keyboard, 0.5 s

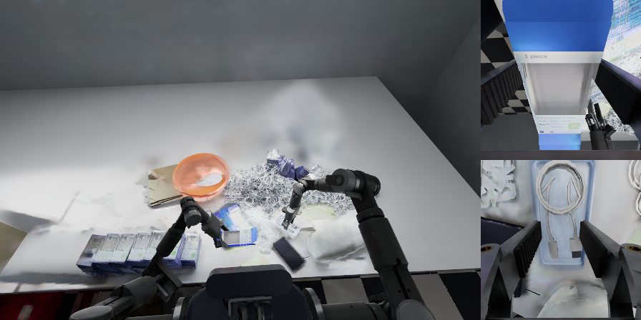R 252 1222 632, 0 100 0, 67 0 74, 43. L -70 1099 498, 40 92 -1, 1 0 100, 69. Camera 1280, -1 74 67, 100 1 0

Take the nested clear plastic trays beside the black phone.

R> d2 r9 w1 z8 L> x6
